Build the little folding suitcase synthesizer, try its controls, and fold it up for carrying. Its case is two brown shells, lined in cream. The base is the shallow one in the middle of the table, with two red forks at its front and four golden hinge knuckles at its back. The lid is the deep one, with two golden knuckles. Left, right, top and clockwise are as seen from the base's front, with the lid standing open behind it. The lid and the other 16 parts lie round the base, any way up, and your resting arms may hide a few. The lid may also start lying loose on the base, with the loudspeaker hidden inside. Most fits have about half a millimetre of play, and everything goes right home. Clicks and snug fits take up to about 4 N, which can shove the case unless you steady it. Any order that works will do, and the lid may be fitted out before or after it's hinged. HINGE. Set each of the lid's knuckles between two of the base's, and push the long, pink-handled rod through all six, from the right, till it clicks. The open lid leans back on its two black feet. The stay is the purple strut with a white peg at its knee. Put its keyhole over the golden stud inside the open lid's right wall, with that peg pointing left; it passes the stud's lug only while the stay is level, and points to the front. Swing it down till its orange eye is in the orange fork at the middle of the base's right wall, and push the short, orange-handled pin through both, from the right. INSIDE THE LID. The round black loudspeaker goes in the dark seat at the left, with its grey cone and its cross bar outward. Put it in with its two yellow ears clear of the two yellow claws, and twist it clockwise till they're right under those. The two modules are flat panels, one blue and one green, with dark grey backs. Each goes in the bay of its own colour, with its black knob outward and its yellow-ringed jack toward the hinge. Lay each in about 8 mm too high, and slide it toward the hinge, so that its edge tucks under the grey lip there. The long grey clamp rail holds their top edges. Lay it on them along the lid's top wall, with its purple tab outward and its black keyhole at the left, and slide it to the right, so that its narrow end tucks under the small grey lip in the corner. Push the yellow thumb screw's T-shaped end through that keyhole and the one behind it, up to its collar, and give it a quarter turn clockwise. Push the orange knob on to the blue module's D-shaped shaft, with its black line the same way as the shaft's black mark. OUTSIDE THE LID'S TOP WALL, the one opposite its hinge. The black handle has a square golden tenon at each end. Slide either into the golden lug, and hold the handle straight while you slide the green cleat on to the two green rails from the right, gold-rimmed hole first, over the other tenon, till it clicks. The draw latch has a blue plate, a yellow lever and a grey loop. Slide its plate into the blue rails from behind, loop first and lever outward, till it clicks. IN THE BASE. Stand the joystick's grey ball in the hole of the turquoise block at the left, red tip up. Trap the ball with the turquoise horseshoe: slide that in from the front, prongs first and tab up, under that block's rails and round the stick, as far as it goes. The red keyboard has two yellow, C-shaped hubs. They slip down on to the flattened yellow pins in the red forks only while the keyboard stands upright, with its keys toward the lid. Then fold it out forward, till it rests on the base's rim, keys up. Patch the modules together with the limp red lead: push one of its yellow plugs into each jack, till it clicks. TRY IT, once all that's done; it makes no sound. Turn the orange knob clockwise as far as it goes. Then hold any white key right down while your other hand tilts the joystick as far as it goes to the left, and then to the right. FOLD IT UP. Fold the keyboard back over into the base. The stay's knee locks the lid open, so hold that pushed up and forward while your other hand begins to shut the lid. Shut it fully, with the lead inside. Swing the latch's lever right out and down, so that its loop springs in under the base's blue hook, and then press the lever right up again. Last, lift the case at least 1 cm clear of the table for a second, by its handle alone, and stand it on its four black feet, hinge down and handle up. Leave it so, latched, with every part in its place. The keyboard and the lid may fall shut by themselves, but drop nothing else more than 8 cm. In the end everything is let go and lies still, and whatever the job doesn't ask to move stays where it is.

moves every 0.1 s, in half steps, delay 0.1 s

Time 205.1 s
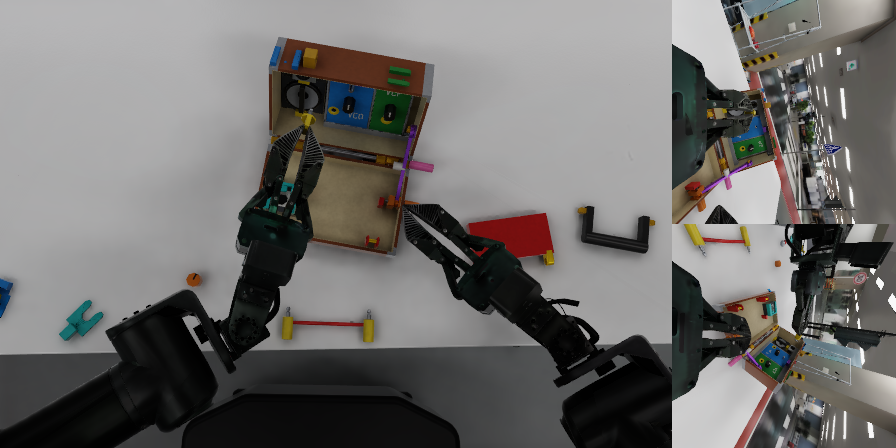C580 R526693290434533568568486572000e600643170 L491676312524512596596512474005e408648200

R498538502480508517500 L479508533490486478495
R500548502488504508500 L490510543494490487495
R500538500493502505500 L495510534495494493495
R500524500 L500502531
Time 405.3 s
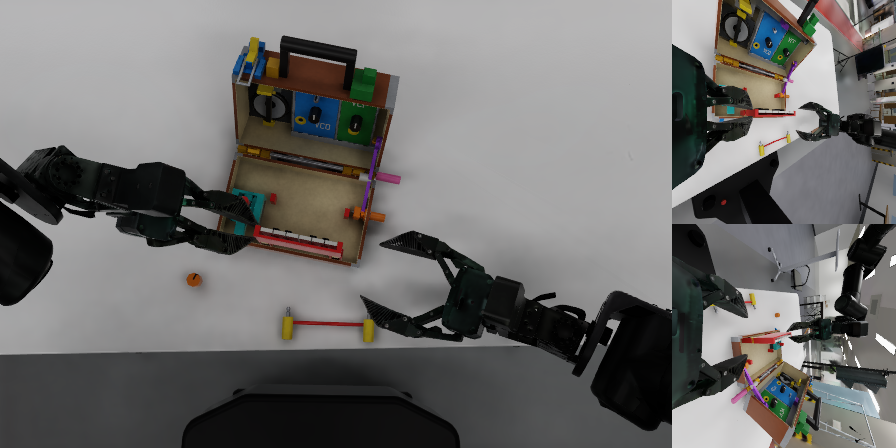C580 R512696270413534535537500593072e612612211 L476691281570570489483502402014e389624214

L500508500
L500508500
L498508500
L498506500
L500506500
L500506500
L500500500
hold
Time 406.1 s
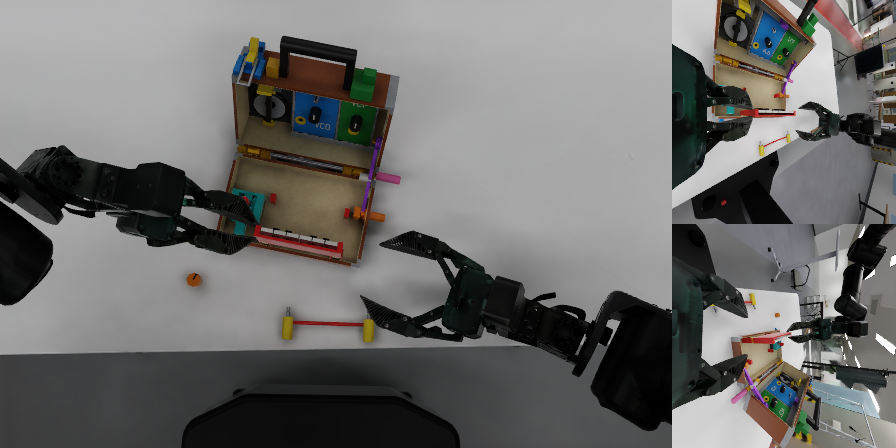C580 R512696270413534535537500593072e612612211 L476691281570570489483502402014e389624214

L498500500
hold
hold
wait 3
L499500496515500495490
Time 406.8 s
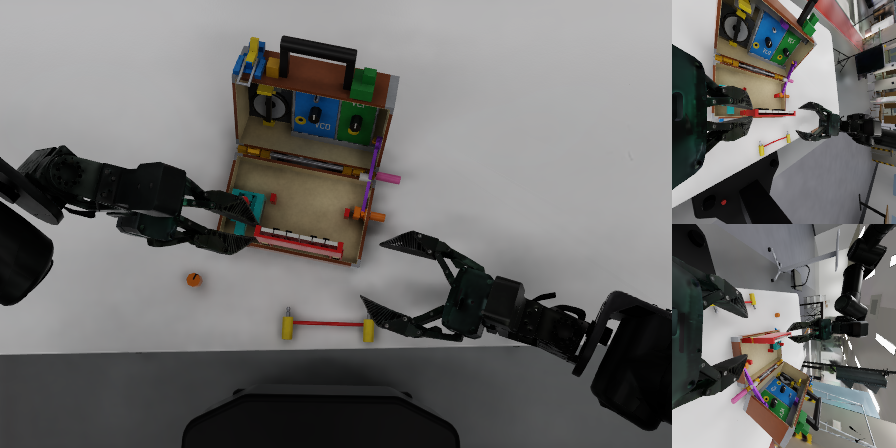C580 R512696270413534535537500593072e612612211 L476691281570570489483502402014e389624213

L498500489530502492490
L497502485536500493490
L497504483536500493490
L495504483536500493490
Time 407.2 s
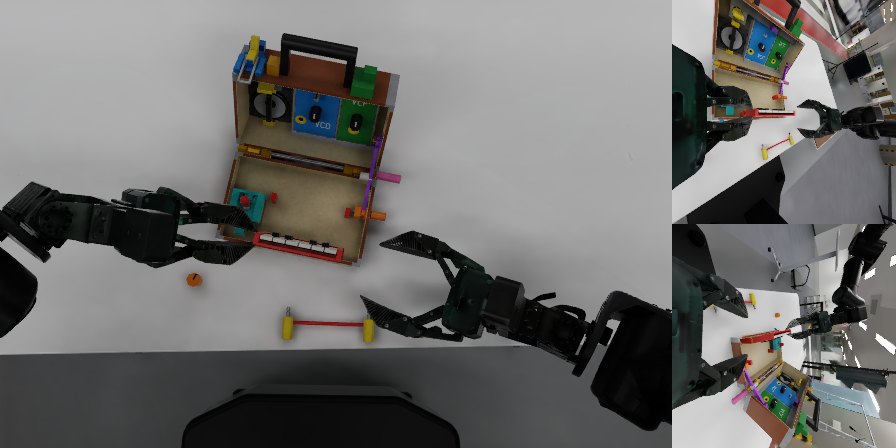C580 R512696270413534535537500593072e612612211 L476691278574568503483523404014e384622206

L495504483534500492490
L495506485534500492490
L497508485534500491490
L497508485534500491490
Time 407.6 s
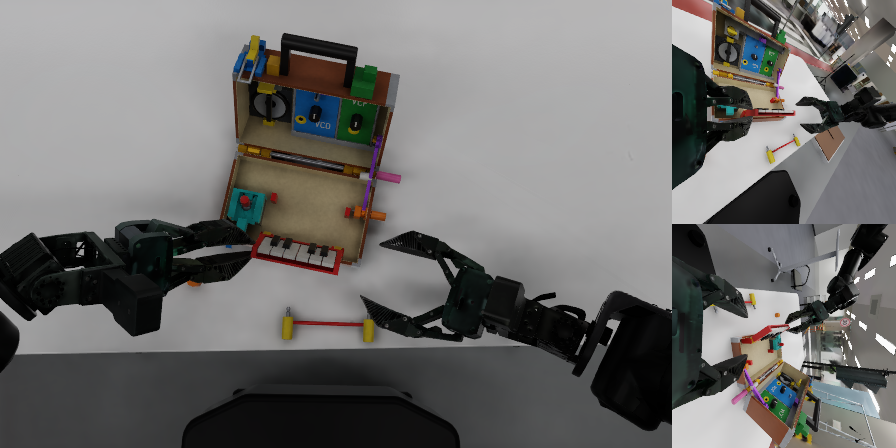C580 R512696270413534535537500593072e612612211 L475692276577560520484549414014e379620198

L495508485534498492490
L494510487534498492490
L496510487534500492490
L496512489534500492490
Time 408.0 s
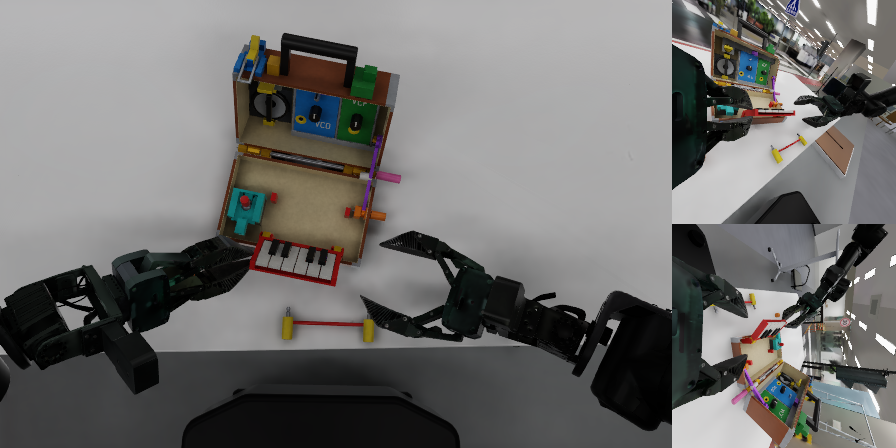C580 R512696270413534535537500593072e612612211 L474694273580547537488573433014e377620192

L498512489534500492490
L498512491530500492490
L499512494528500493490
L499508496520500494490
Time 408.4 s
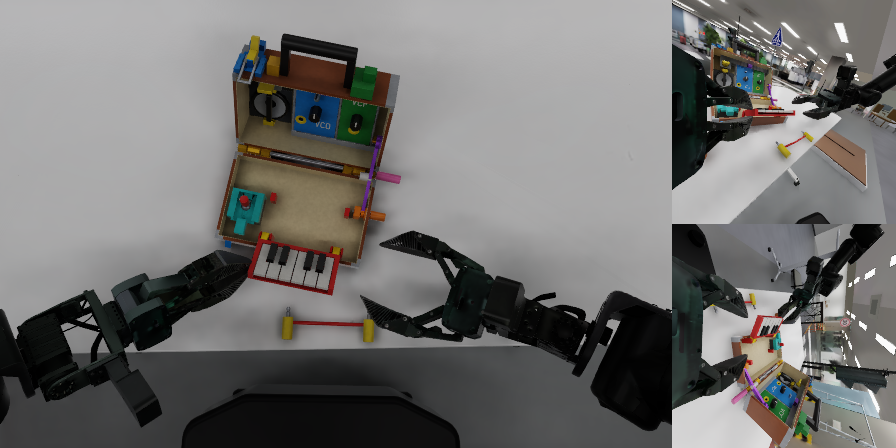C580 R512696270413534535537500593072e612612211 L474697271582533546492588452014e378623189

L501508496520500494490
L501510496526500493490e517530487
L500508498522498494490e517528487
L500504500509498498490
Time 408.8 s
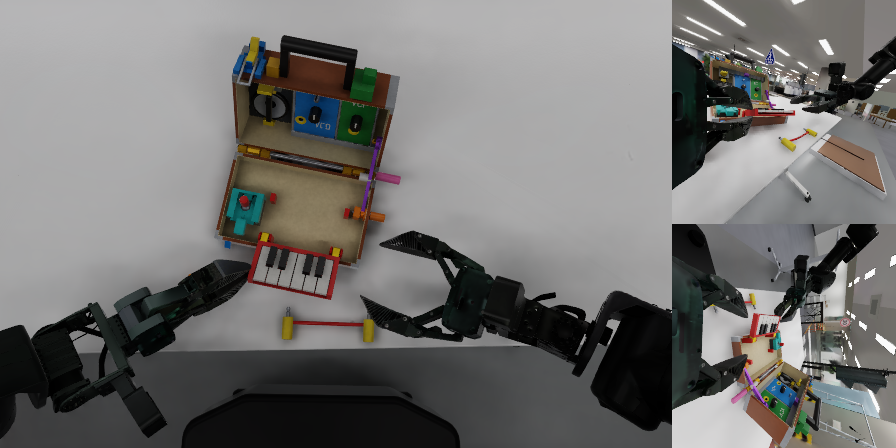C580 R512696270413534535537500593072e612612211 L473698269583522551496594467014e380627188

hold
hold
hold
L502500502500500500514
L502498502500500500512
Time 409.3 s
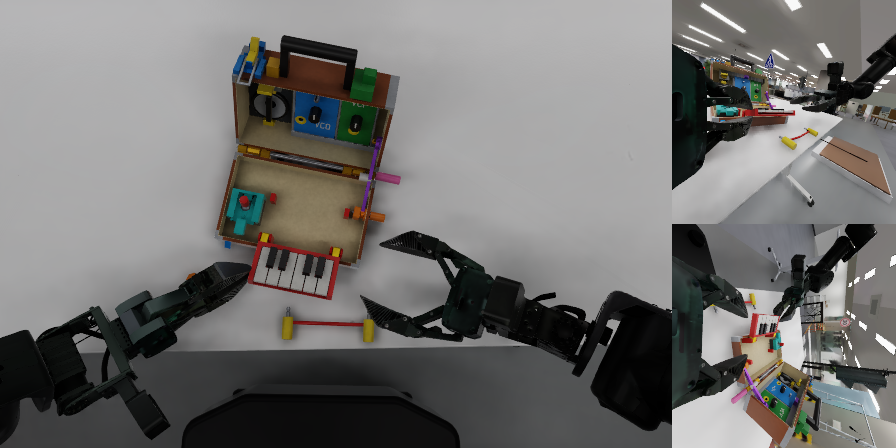C580 R512696270413534535537500593072e612612211 L474699269583521551496595468015e381628187

L500498502500500498510
hold
hold
hold
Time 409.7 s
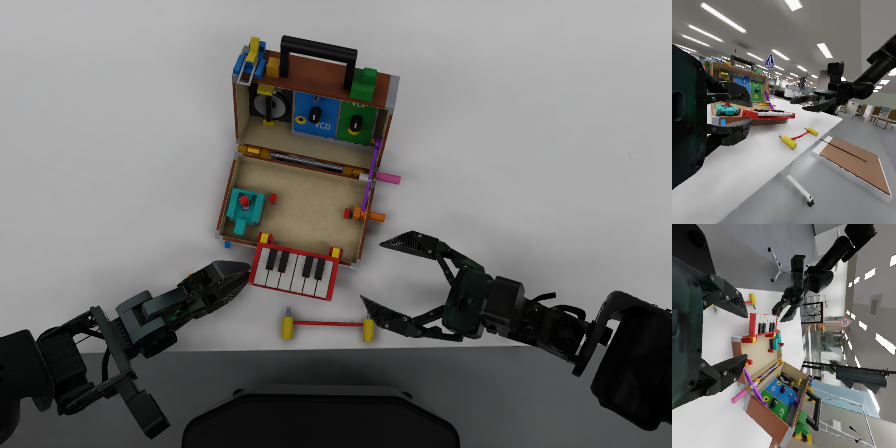C580 R512696270413534535537500593072e612612211 L473699269583521551496595468025e380628187

hold
R499502494506488491493 L476492485
R500502488509478484493 L451486470
R501496496509484487494 L455494471
R502498492509482485500 L466488485489490496500
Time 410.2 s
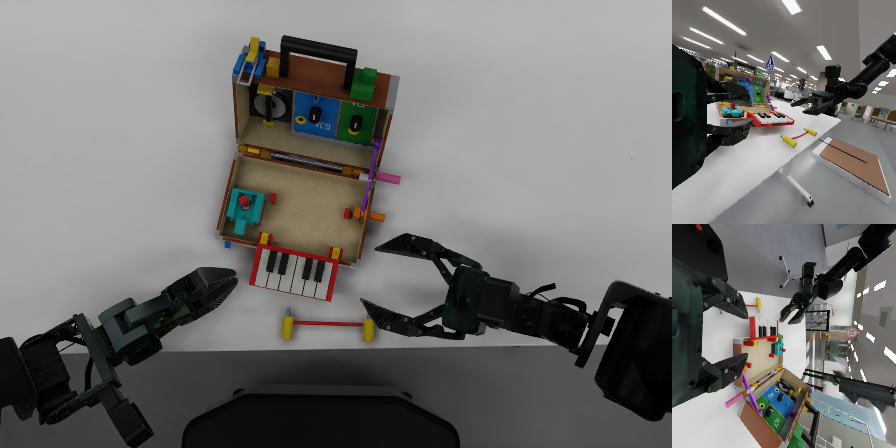C580 R512696269412539527527493596066e612610213 L467697266583521551496595468025e377623185

R503502484512474482500 L466476495478478489500
R502496488514472480491 L464478499476474489500
R502498488514472478491 L472480498476476487500
R501496486514470480493 L478482500474476487500
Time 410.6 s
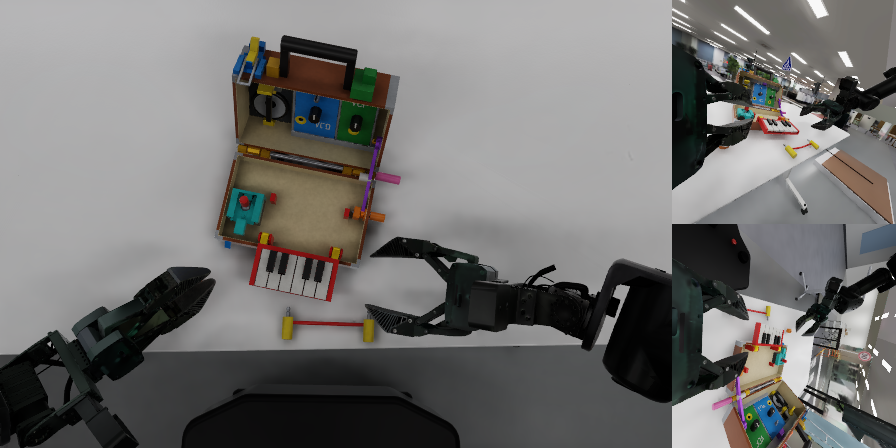C580 R512697265414549515508483598062e612606215 L461692267576521561510589456025e373617182

R500496488514470480500 L475480501474476487500
R498498487514470480491 L477478502476476487500
R497498485514470480492e496484509 L477480504476476489500
R499498485514472480494e496486509 L479478502476476487500
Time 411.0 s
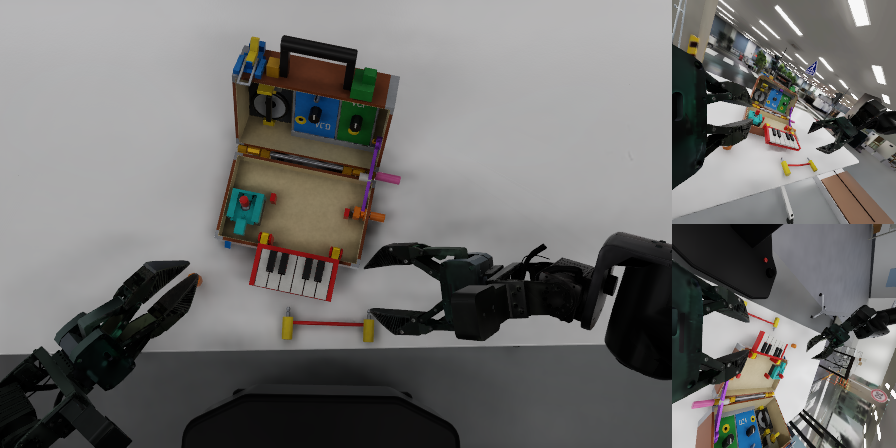C580 R513698262421561502483474595054e612601218 L455688269566526570529578444025e370610180

R496494487514472480500 L477476502476476487500
R498496487514470480491 L477478504476476487500
R497498485514470480491 L478476506476476487500
R499500485514470480493 L479476504476476487500
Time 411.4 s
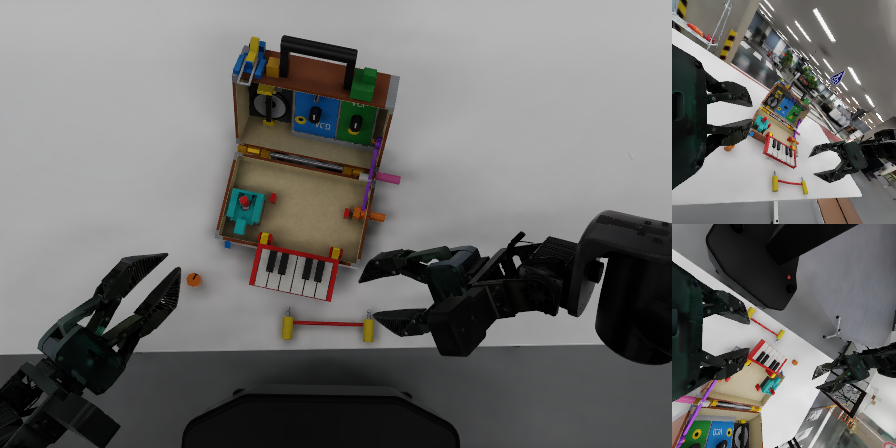C580 R513698259432573493459469586047e610597221 L450683271555533577548563439025e368601181

R497496483514470480500 L479474504476476487500
R499498484514470480491 L478476506476476487500
R497498483512470480491 L480474508478476488500
R499500484512470480493 L480472508478474488500
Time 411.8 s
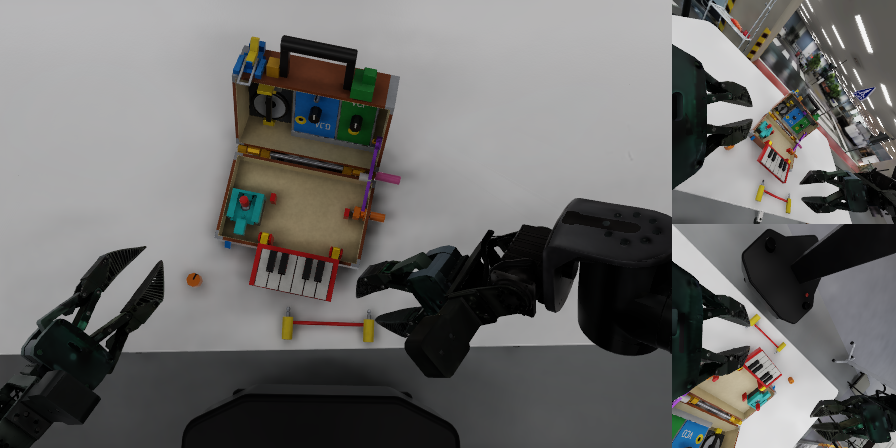C580 R514698256448584487435470569036e606593226 L444678272542544579567543440025e366591182

R499498484514470480500e482490517 L480470508478476488500
R499500484514470480500e482492517 L480470510478476488500
R495496483514470480500 L477470512478476488500
R497498483512470480500 L480468510478476488500
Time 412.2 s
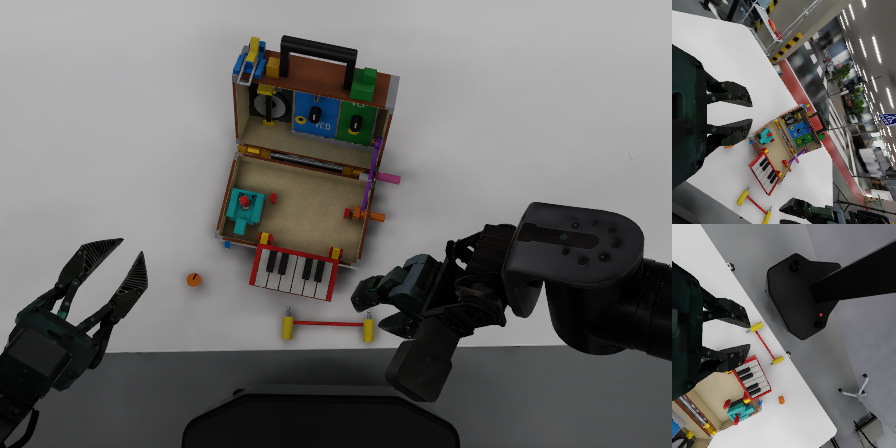C580 R514698253464593487417475550034e602590231 L439674274532555577582525449025e366582183

R497498483512470480500 L477468512480476488500
R501500484514470480500 L479468512480476488500
R499500484512472482500 L479472512482478488500
R498500487506482489500 L487476512489488494500
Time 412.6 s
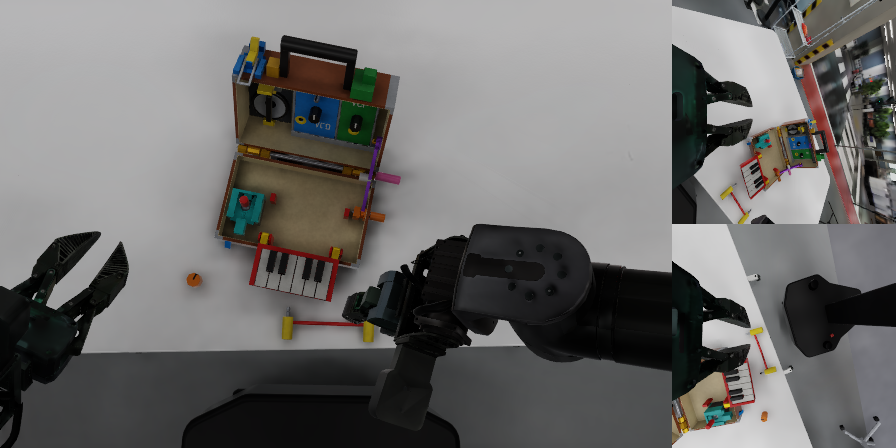C580 R514698251479597489407483532034e596586235 L435669275525563573591510461025e367576184

R498500491506486491500 L490482508491490496500e505474505
R504500493506486489500 L491484504491488494500e505476505
R500500490506484491500 L491488504491490494500
R502500492505486493500e489502506 L489490502491490496500
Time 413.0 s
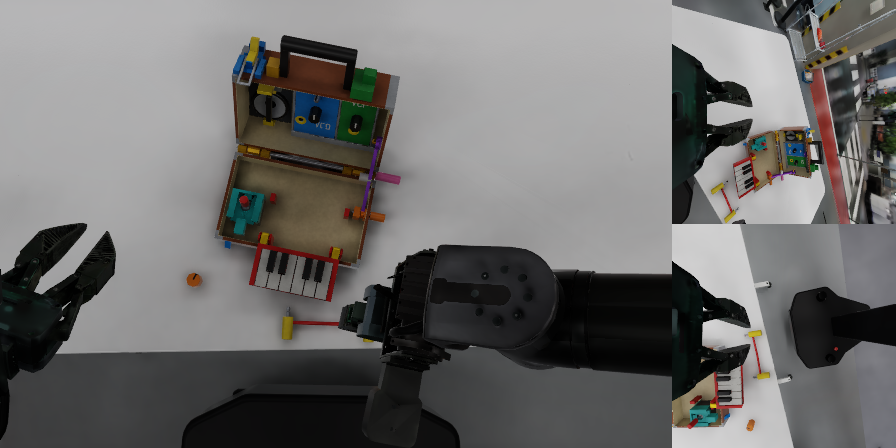C580 R514698249487599492403489521034e592585238 L433666276522568570595502469025e367571184

R500500492504490493500e493504505 L491488506495494497500
R498500487506484489500 L493492505
R499502485511474484500 L493498503
R498500487506482489500 L496500501
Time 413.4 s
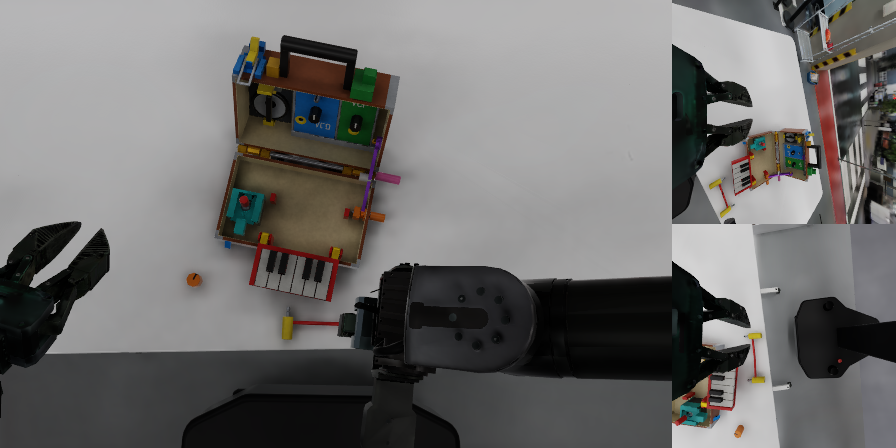C580 R515699248496600496401496509034e589585240 L432664277521570568596499472025e368569184

R497500493501494496500
hold
hold
hold
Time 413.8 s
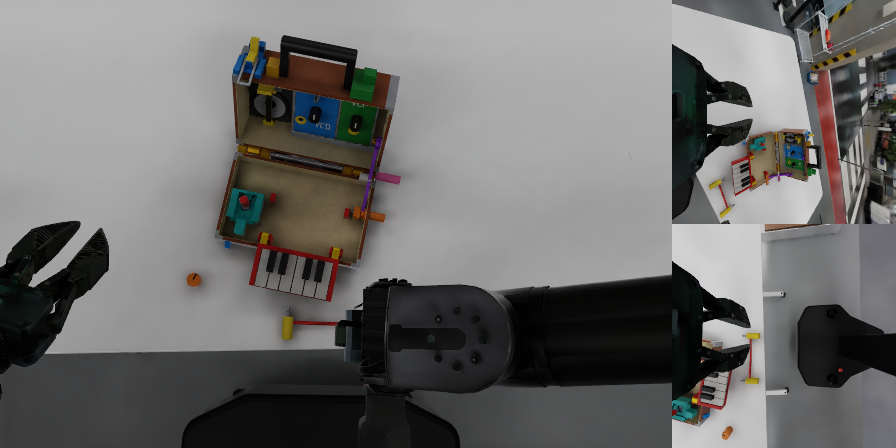C580 R514699247500600498400500504034e585584242 L432664277521570569596499472025e368569184

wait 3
R500518500500500500493
R500532500502500500493
R502536498500500500495
R501528496
R500522500
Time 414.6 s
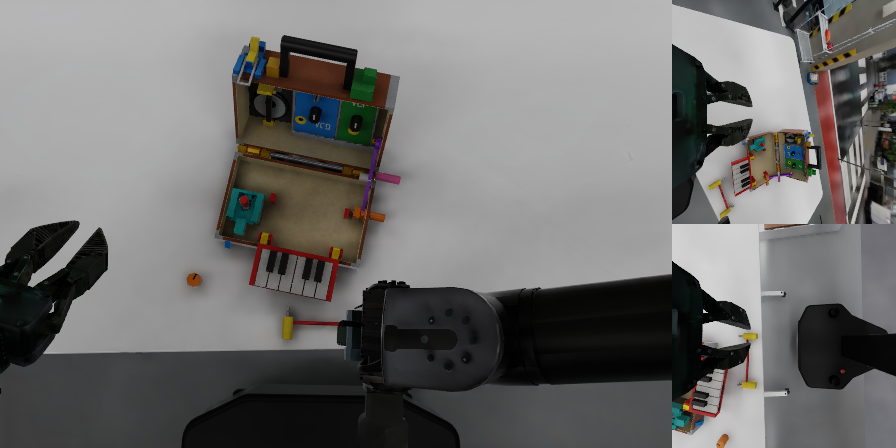C580 R515704247500600498400500504028e584587242 L432664277521570569596499472025e368569184

R498518498
R500516500
R500516500
R500516500
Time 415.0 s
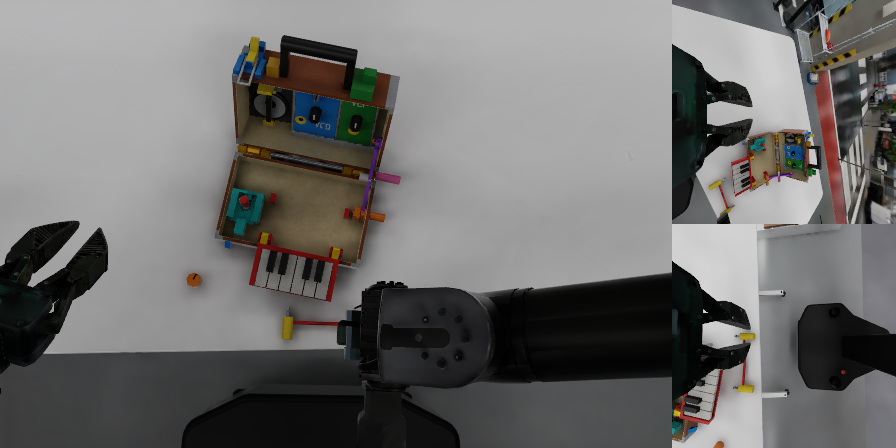C580 R515708247500600498400500504028e583589242 L432664277521570568596499472025e368569184

R498516498
R498508500500498498473
R498502500500498498473
R498500500502500500481
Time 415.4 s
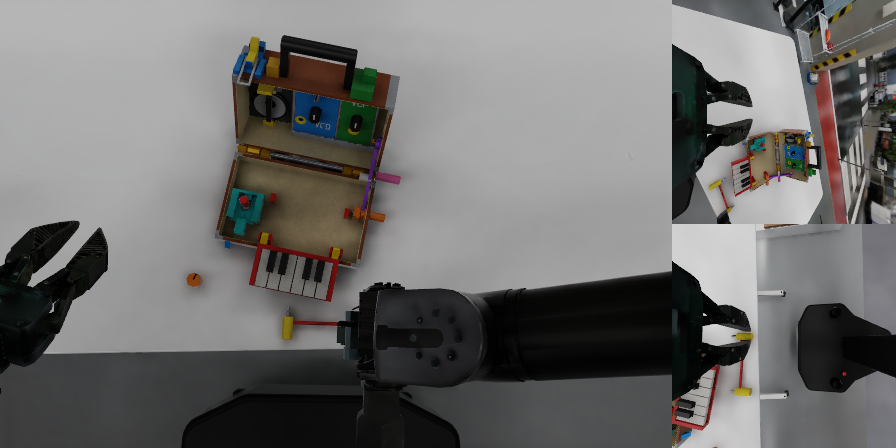C580 R515710247501600498400501503014e582590243 L432664277521570568596499472025e368569184

R500500500502500502487
R500500498500500502487
R500500500500500500487
hold
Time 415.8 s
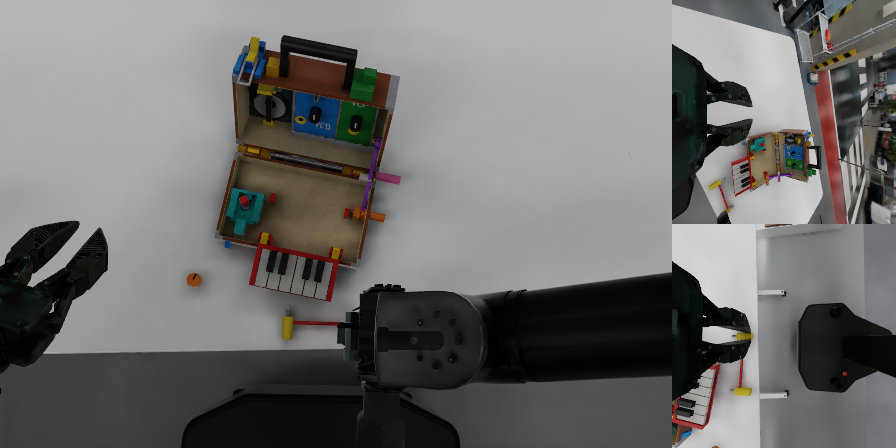C580 R515710247500600499400500503014e582590243 L432664277521570568596499472025e368569184

hold
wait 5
R490462500
R480426500
R462408507
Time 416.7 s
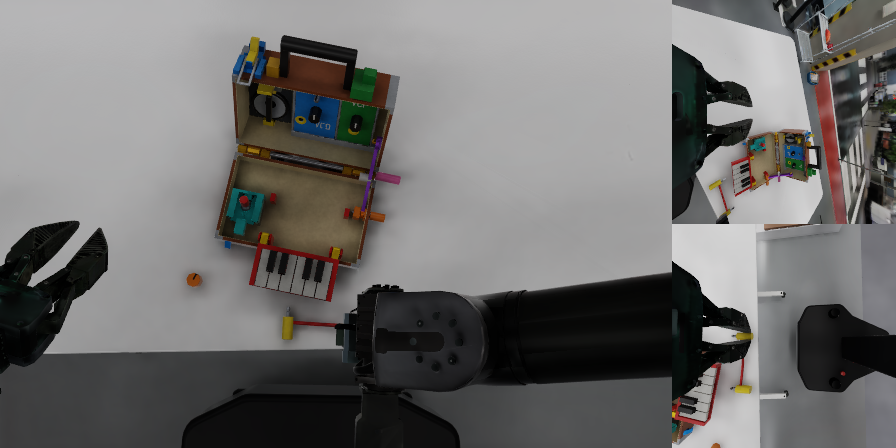C580 R514705246501600498400501503014e582588243 L432664277521570568596499472025e368569184

R456410506
R448414506
R442418505e478480508
R438422506e474484509
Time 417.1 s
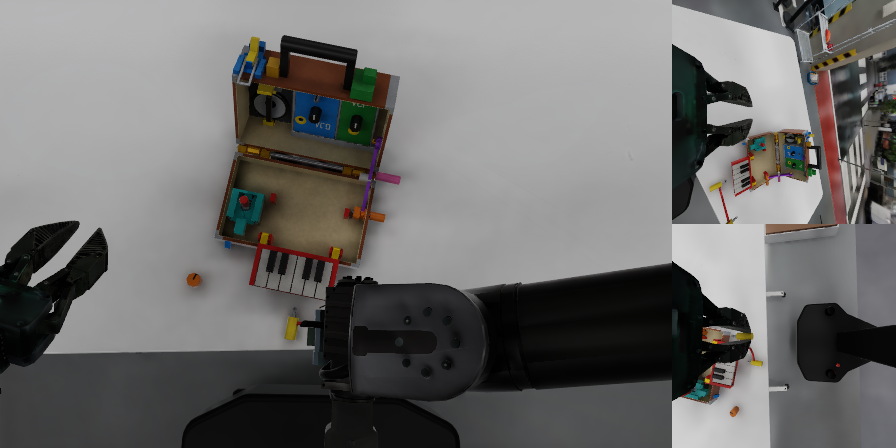C580 R505688247501600498400501504014e580580244 L432664277521570568596499472025e368569184

R434424503
R451416509
R470408517502502502490
R507440536502512502490
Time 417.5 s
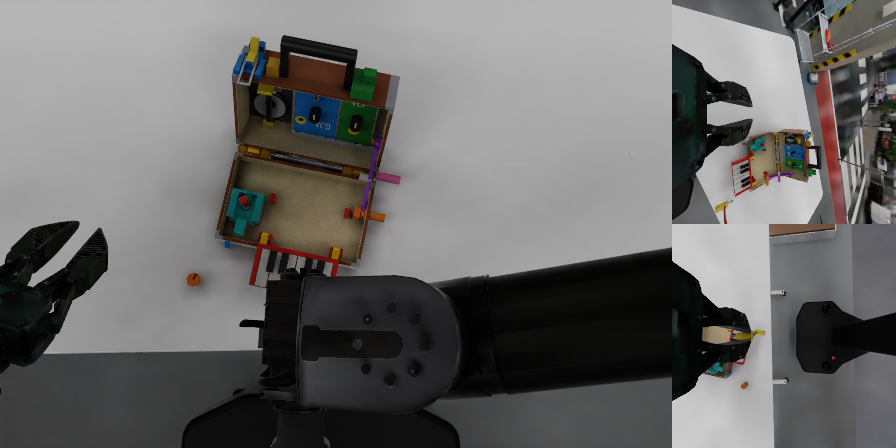C580 R494670247500600498400501504014e577576244 L432664277521570568596499472025e368569184

R536474554502518500490
R554492558500520498490
R534496535502512500490e533508488
R536498534502512500490e533512488
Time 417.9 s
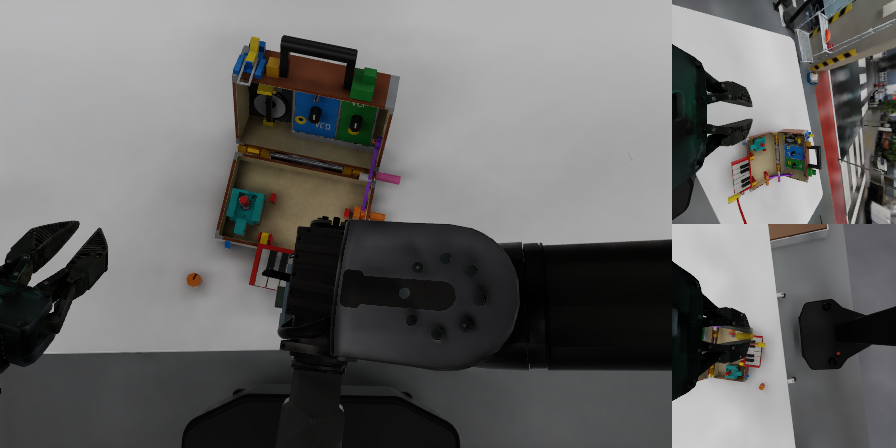C580 R501666256500600499401500514014e582573242 L432664277521570568596499472025e368569184

R545500540500516500490
R555500554500520500490
R538500536500514500490
R538500536500514500490
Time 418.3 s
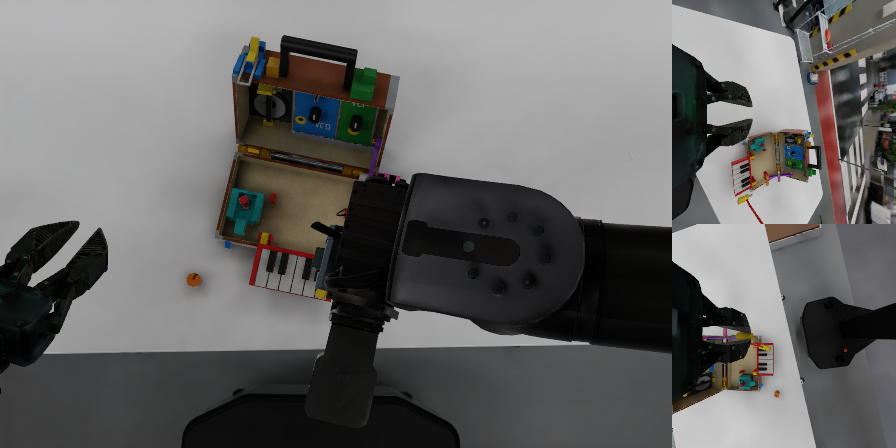C580 R509666264500600499403500524014e588575240 L432664277521570568596499472025e368569184

R546500544500516500490
R557500554500520500490
R538498536500514500490
R538498536500514500490
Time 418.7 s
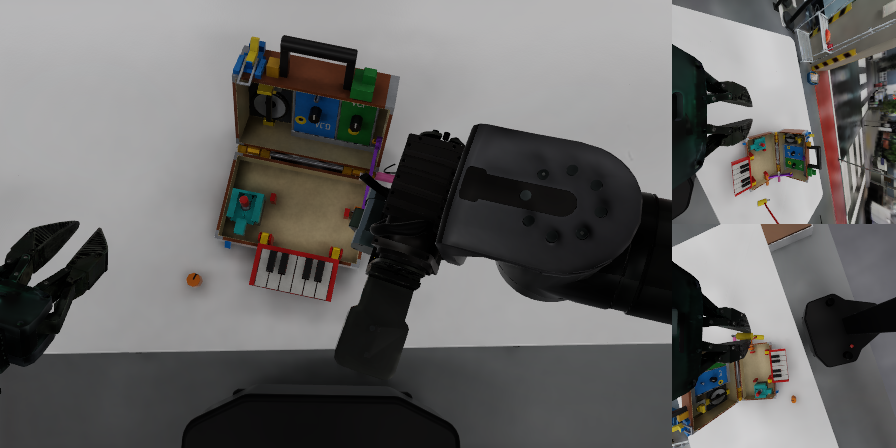C580 R517666272499600500406500534014e593575237 L432664277521570568596499472025e368569184

R546500544500516500490
R559500554500520498490
R538500534500514500490
R538500534500514500490e514514493
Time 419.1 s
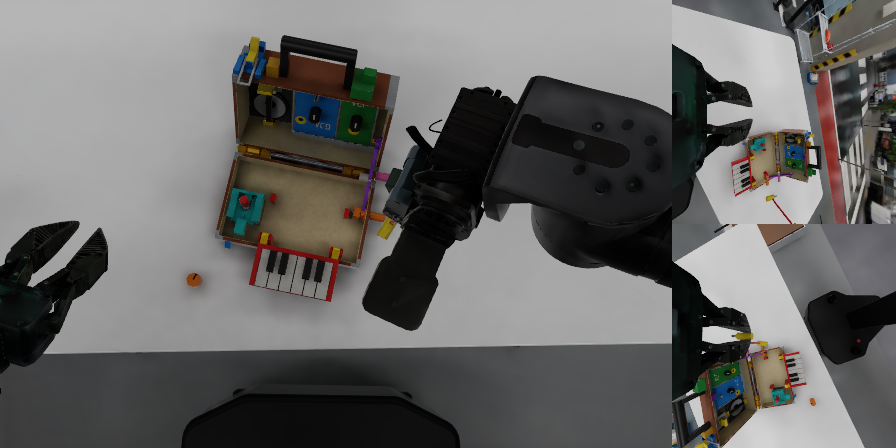C580 R527666281500600500411500545014e596576235 L432664277521570568596499472025e368569184

R547500542500516500490e514518493
R555500554500520500490
R536500536500514500490
R538500536500514500490
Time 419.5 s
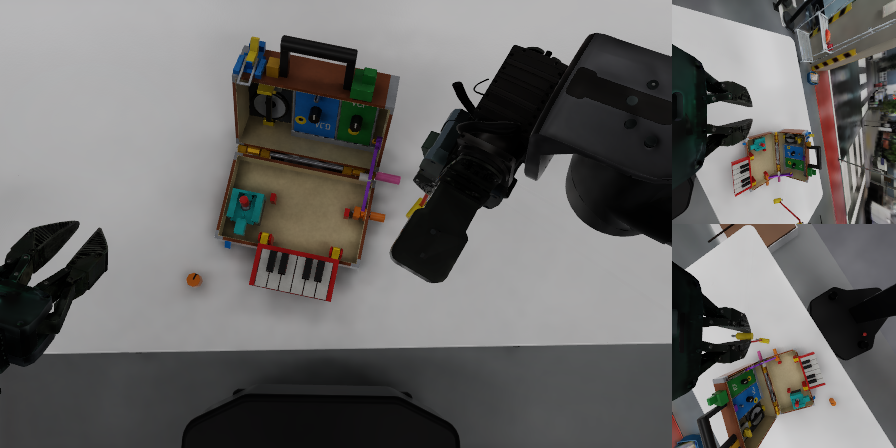C580 R535666290500600500416500554014e598578234 L432664277521570568596499472025e368569184

R546500544500516502490
R557498552502520500490
R538500534500514500490
R536502534500514500490
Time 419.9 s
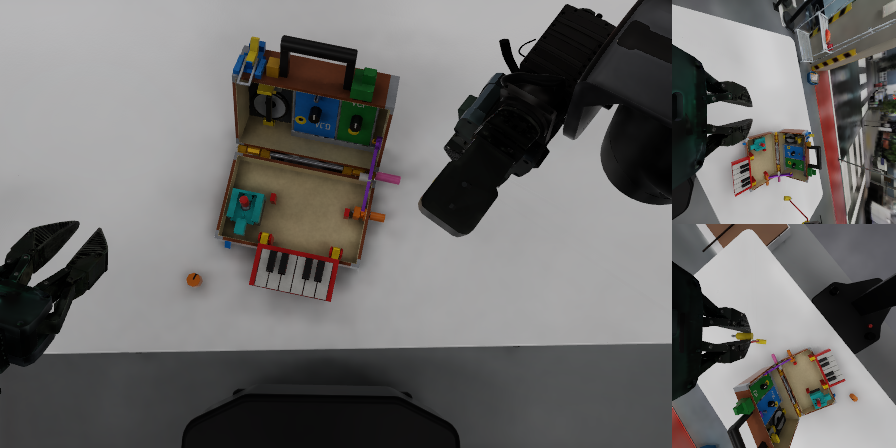C580 R543666297500600501421499562014e598579234 L432664277521570568596499472025e368569184

R546504544500516500490
R553504551500520500490
R532502533500512500490
R519528518500506500490
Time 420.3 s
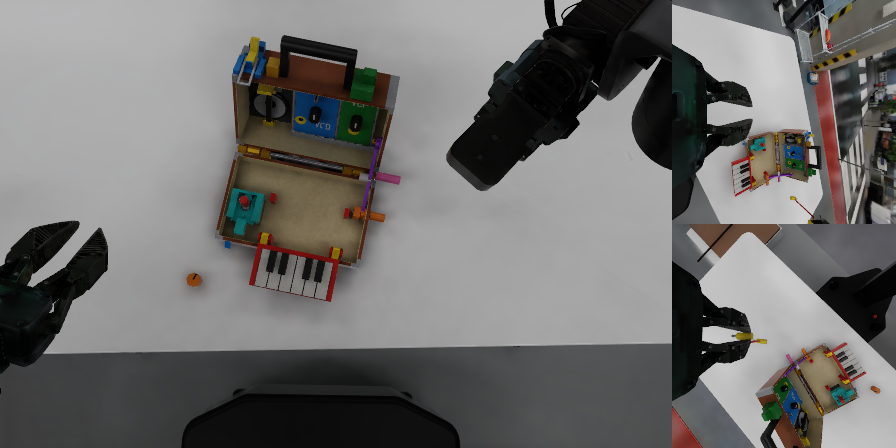C580 R552667306500600501429499571014e597581235 L432664277521570568596499472025e368569184

R513556515500506500490
R513544507e495530503
R509546496e500530498
R505556495
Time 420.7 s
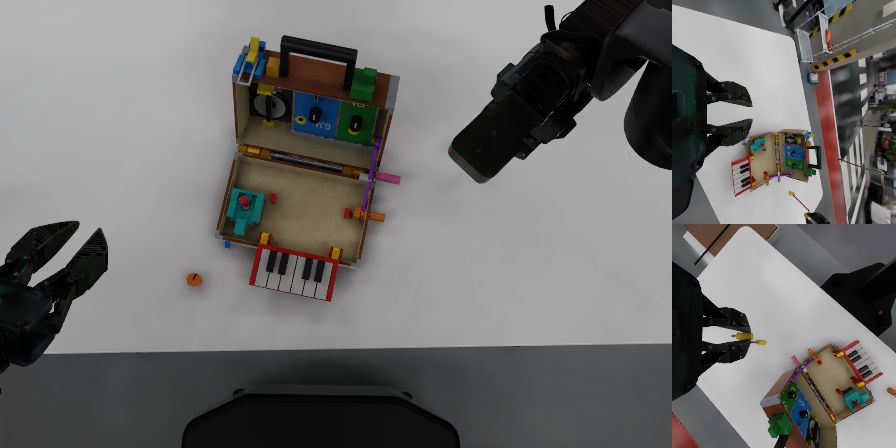C580 R554675308500600501431500572014e596584236 L432664277521570568596499472025e368569184

R525562476
R538552463
R543544456
R542542453
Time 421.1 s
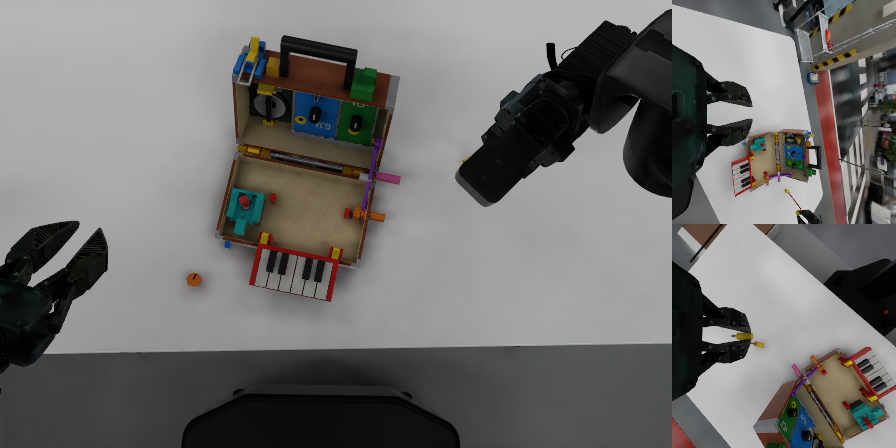C580 R560686302500600501431499572014e600589232 L432664277521570568596499472025e368569184

R542546453
R539550457
R537552456
R537550458
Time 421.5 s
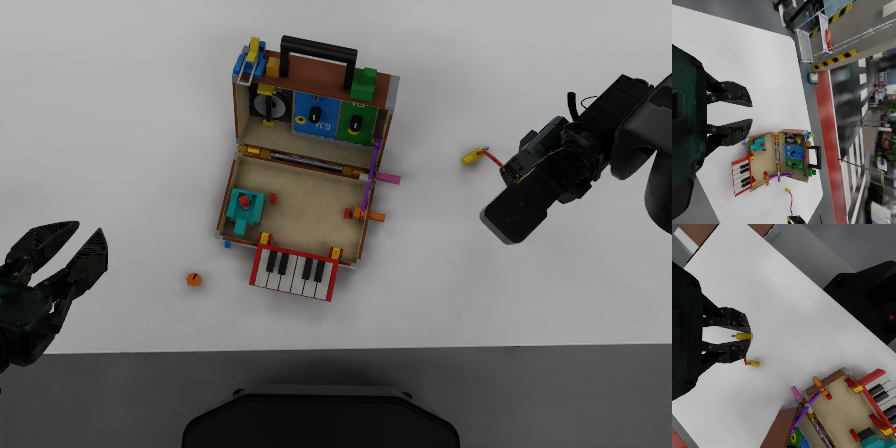C580 R566694295500600501431499572014e605591228 L432664277521570568596499472025e368569184

R523532474
R518528479e511518484
R518530481e512518482
R516528479
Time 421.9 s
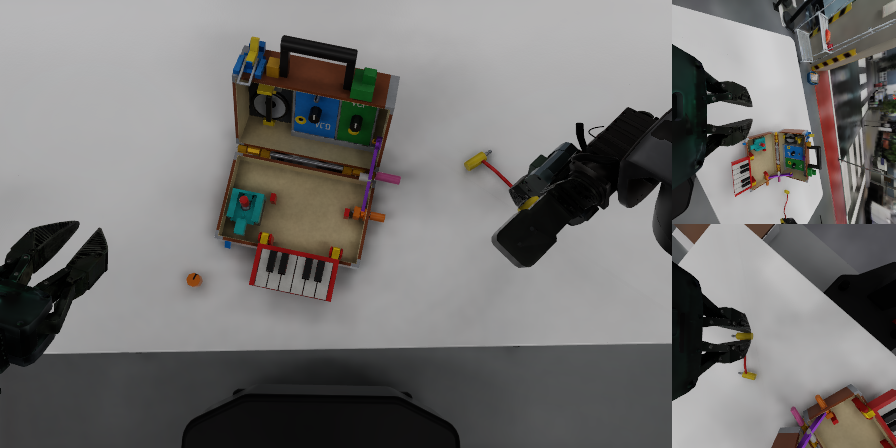C580 R571701290500600501431499572014e608594224 L432664277521570568596499472025e368569184

R511520484
R511518486
R511520484
R511516488
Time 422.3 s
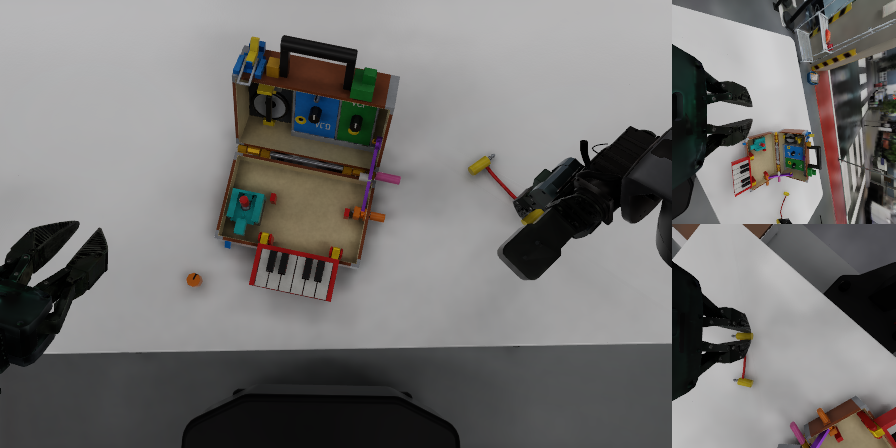C580 R574706287500600501431499572014e609596222 L432664277521570568596499472025e368569184

R506510491
R508508491
R510510492
R510512490
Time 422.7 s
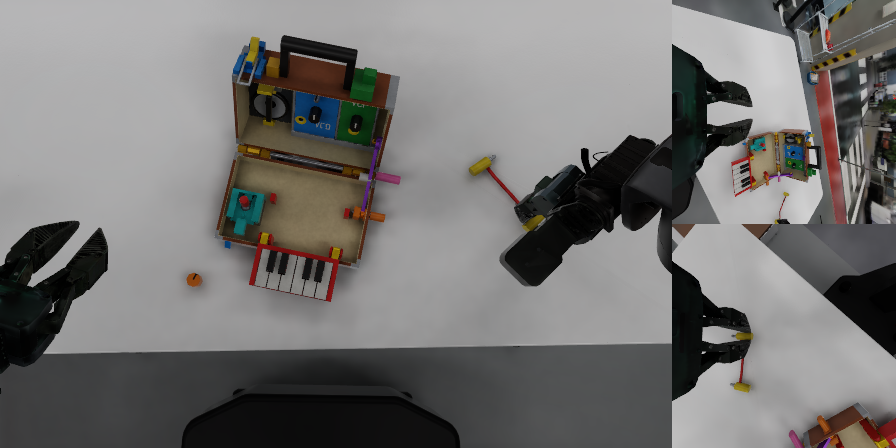C580 R575708286500600501431499572014e610596222 L432664277521570568596499472025e368569184

R510512490
R510506492
R505502495
hold
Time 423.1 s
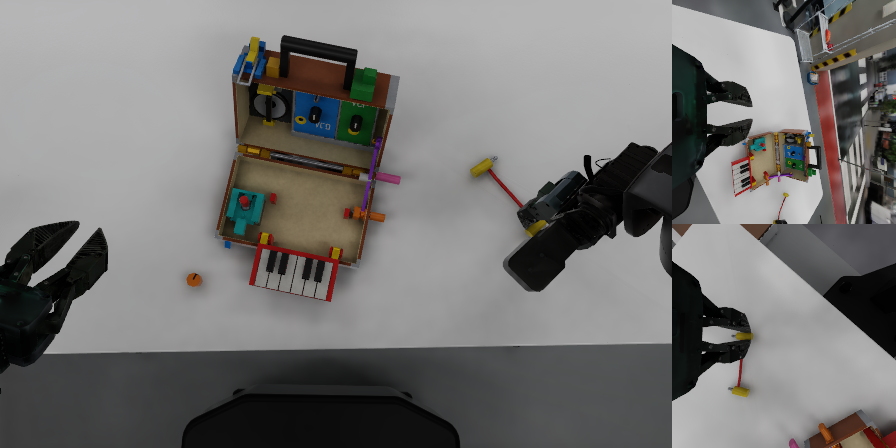C580 R576709285500600501431499572014e610597221 L432664277521570568596499472025e368569184

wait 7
R500500500500500500516
R500500500500500500516
R500500500500500500513
R500500500500500500506
